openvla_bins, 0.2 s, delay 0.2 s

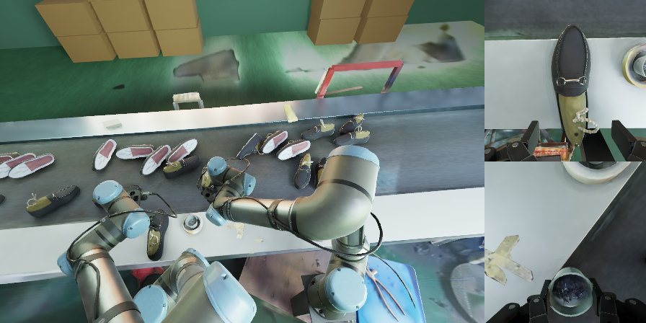R -83 206 1025, 3 63 78, -68 -56 47, 49. L -403 288 859, 3 63 78, 100 -8 2, 87. Camera 978, -3 -63 -78

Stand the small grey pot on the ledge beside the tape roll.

122 136 123 128 125 124 26 128 128 128 128 128 128 254
